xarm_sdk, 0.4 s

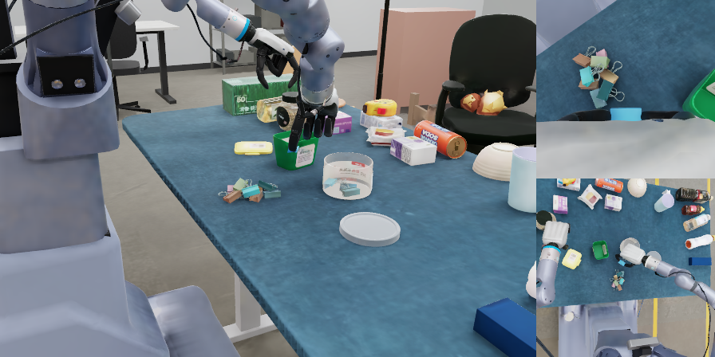R 395 7 86, -52 24 -82, 54 84 -10, 30, tips -19 96 116, -36 122 140, -32 79 89, -45 82 71, -59 81 57. L 476 279 150, -4 -38 -93, 100 -7 -2, 52, tips -3 90 126, 14 134 146, 18 81 91, 33 83 75, 50 82 65. Camera -15 -868 413, 35 86 -38, 93 -38 0
right.set_servo_cartesian([394.9, 6.9, 86.3, -173.1, -34.6, 143.4])
right.set_gripper_position(259)
right.move_thumb(-18.5, 96.0, 116.1)
right.move_index(-36.2, 122.1, 140.5)
right.move_middle(-32.4, 79.4, 89.4)
right.move_ring(-45.0, 81.7, 71.1)
right.move_little(-59.5, 81.1, 56.9)
left.set_servo_cartesian([475.6, 278.7, 149.9, -178.8, 22.3, 86.5])
left.set_gripper_position(441)
left.move_thumb(-2.5, 89.9, 125.9)
left.move_index(13.5, 133.8, 145.9)
left.move_middle(17.7, 80.8, 90.7)
left.move_ring(32.7, 82.8, 75.1)
left.move_little(49.6, 81.6, 65.0)

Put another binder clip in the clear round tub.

right.set_servo_cartesian([441.1, -16.2, 100.5, -179.1, -36.2, 141.2])
right.set_gripper_position(134)
right.move_thumb(-18.6, 95.9, 116.3)
left.set_servo_cartesian([475.6, 278.6, 149.9, -178.8, 22.3, 86.5])
left.set_gripper_position(482)
left.move_thumb(-2.6, 90.0, 125.8)
left.move_index(13.5, 133.1, 145.8)
